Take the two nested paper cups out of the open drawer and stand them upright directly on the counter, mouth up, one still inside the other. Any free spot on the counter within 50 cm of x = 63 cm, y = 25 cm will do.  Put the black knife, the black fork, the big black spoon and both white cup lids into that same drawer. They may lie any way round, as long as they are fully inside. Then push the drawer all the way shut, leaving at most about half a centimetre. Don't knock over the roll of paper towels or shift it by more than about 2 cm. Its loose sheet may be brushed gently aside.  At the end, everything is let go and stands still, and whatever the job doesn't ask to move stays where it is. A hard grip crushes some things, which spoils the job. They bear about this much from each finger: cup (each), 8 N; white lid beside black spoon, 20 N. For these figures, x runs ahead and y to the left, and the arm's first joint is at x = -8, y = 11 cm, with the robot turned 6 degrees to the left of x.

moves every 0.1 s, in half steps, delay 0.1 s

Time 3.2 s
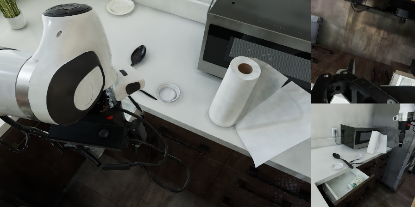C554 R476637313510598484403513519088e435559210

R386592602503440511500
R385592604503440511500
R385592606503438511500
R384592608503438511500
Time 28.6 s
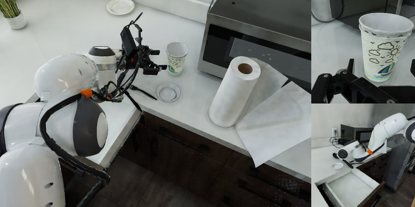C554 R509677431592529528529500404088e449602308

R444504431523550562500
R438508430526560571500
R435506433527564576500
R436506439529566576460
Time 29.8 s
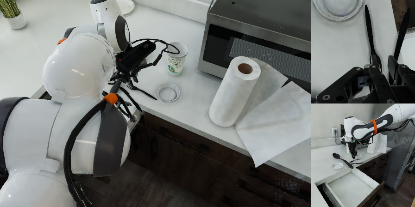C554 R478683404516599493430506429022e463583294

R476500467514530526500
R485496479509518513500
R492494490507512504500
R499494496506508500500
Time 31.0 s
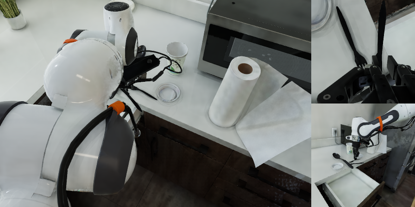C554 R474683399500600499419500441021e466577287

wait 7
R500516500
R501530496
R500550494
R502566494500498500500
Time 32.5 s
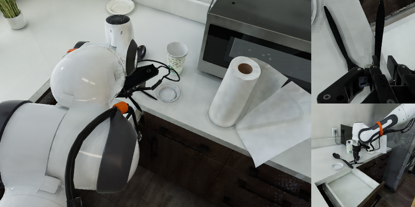C554 R472693397499600499419498441021e467578288

R511522507
R509516506
R509512506
R509510506
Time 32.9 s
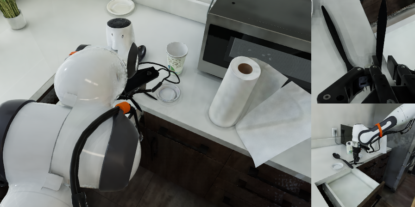C554 R473695397498600499419498441021e468579289

R509510505499498496478
R509512505499498496478
R507510506499498496482
R505508505499500498489
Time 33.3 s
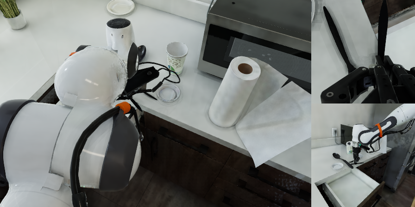C554 R473695397499600499420499440010e468579289

R503508505499500498489
R503508505498500499489
R501508504
R501508502
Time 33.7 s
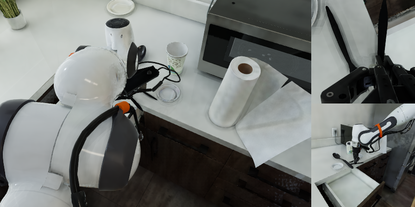C554 R474695398501600500420500440010e467579289

R500508500
R499508498
R499508498
R499508496
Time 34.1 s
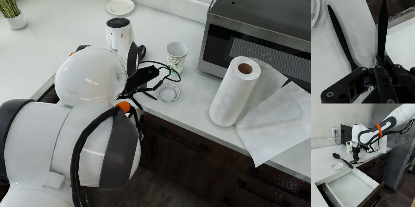C554 R474695398501600500420500440010e467580289

R499508496
R497508495
R497508495
R497508495
R497508495
R506504487
R514500477
R517480476
R517462474
R501442471
R481422472
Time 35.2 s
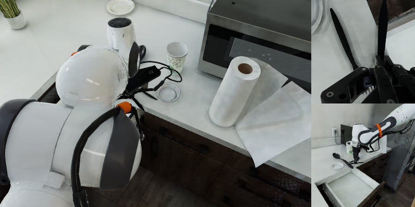C554 R476695398501600499419500441010e467579289

R430418467
R382424460
R341450451
R319476441
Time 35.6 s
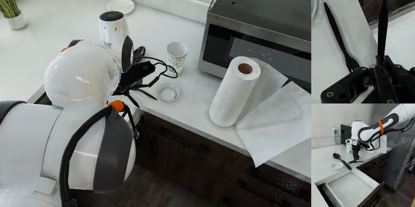C554 R468689397501600499420501440010e465577287

R323508436
R336532440
R369566448
R397590458
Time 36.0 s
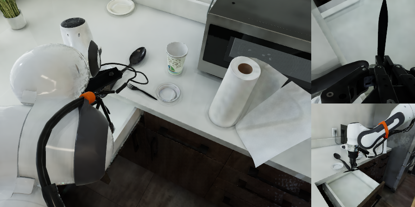C554 R443692392500600497420499439010e458575287

R439614471
R467632483
R492630492
R502620499
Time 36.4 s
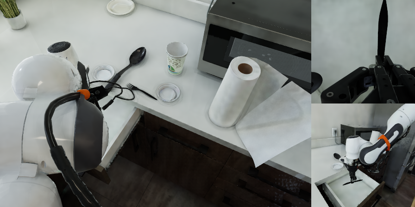C554 R429713386501600497420499440010e455580293

R503590503
R500560508
R496530514
R495512517506502500490
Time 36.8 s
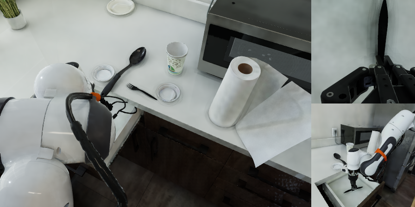C554 R430731384500600496420498440010e455589300

R495496517506502500490
R496492514
R497492510504500501515
R497492510504500501515
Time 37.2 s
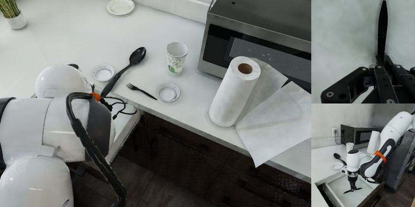C554 R429732385501600497420499440010e455590301

R497492510504500501515
R500492508504500501506
R501492504
R501492502
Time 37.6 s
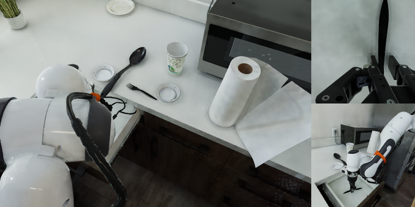C554 R429733386500600499420500440025e455591301

R500492500
R501492498
R501492498
R501492498
R501492498
R501492498
R501494496
R501494496
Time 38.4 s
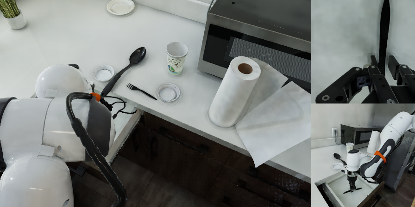C554 R429732387500600500420500440025e455591301

R502496494
R502498494
R500500494
R500500492
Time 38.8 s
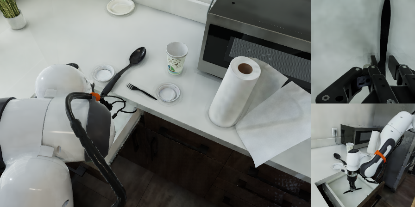C554 R429732387500600500420500440025e455590301

R500500492
R500500494
R501498496
hold
hold
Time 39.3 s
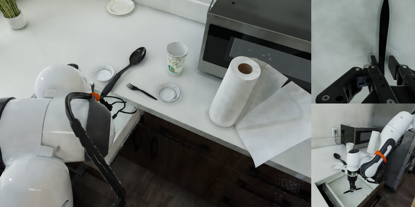C554 R429732386501600500420500440025e455590301

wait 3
R501486498
R499470498
R490434483
R482404466
R491366456
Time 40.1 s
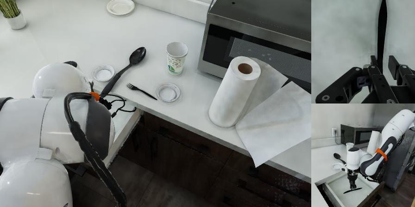C554 R429727386501600500420500440025e455587298

R503340451
R528330458
R544328466
R572358488499490502500
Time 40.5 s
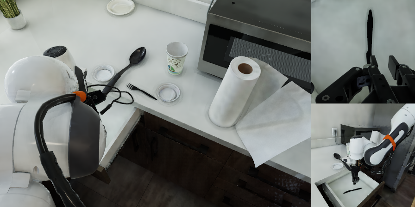C554 R429705381502600499419501441025e455575287

R591390508499484504500
R614432537498476506500
R630460562498472508500
R639476583500468508500
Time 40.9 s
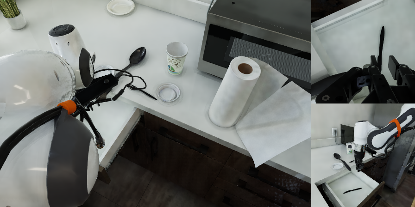C554 R445687381504600499424503436025e456567276

R642484598499466510500
R638492605499466510500
R635496608499466510500
R618500602500470508500
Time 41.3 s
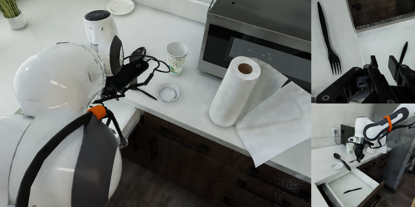C554 R468682390504600499434502425025e463570279

R603504594500472508500
R572508579498478506500
R548510567501482504500
R525512552501486504500
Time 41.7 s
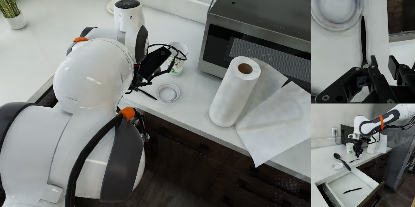C554 R484680398502600499442500419025e470577285

R510512540501490504500
R504512532501492502500
R503510528501494502500
R502512525501494502500
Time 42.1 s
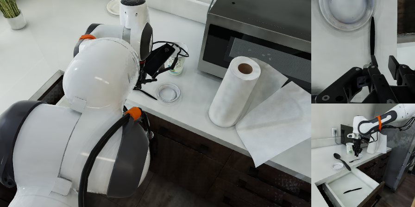C554 R486681401501600499444500417025e471579287

R500512525501494502500
R500510523
R501508519
R501502513
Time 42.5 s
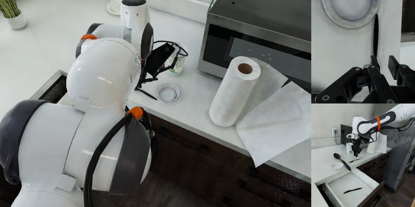C554 R486682403500600499446499416025e472581289

R503498505
R502496501
R501496498
R499498496
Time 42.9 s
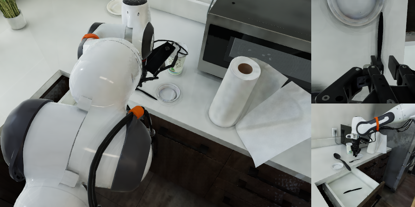C554 R486682404500600499446500416025e472582290

R499498496
R497498495
R497498495
R497498495
R499498496
R499498496
R498514491500498500500
R499528489500496500500
R499548487
R499562489500494500500
R501564498
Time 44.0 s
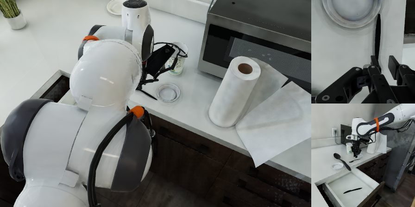C554 R486685402500600498447498415025e472582290

R501560504
R502548509
R503536511505498497500
R503524511505498497500
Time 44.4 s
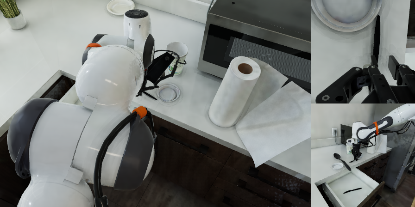C554 R486692401499600496448496415025e473584292

R503516511505498497500
R503510511505498497500
R505510512505498497500
R505510512505498497474
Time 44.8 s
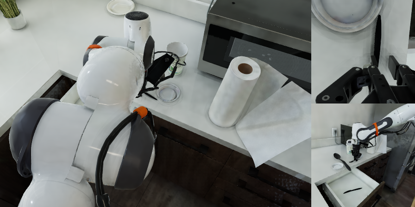C554 R486694401499600497448497415025e473585292

R502510507505498497474
R501508504502498499478
R500504500502500499488
R500504500500500500493
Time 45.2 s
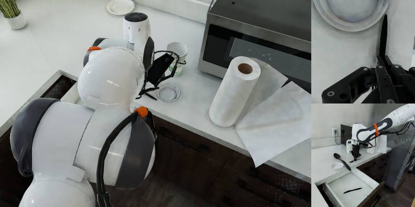C554 R486694403500600499449499414007e473585292

R499504498500500500493
R499504498500502500493
R499504498
R499504498
R499504498
R499504498
R499504498
R499502498
R499502498
R499502498
R499502498
R499502498
R492494492
R485486488
R483460487
R483434487
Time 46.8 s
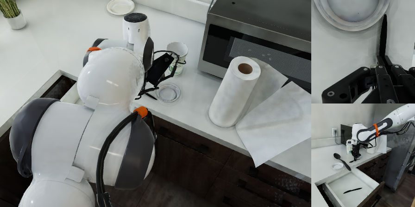C554 R486694403501600499449500414007e473585292

R461424477
R440418461
R397434435
R364450414
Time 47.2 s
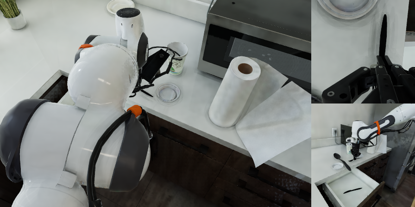C554 R481689402501600501450501414007e470581289

R344476402
R339494399
R344518400
R354534405
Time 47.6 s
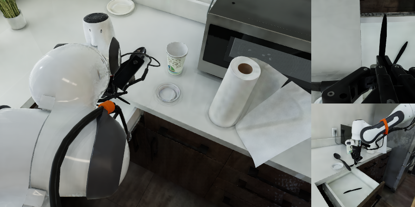C554 R457688391501600499450499413007e463573283

R377562417
R396584431
R436608454
R467626477
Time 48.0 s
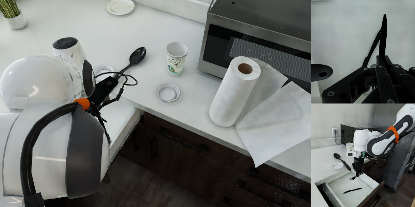C554 R436701378500600498450499414007e458571282

R490630497
R503630511
R507606520
R505582526
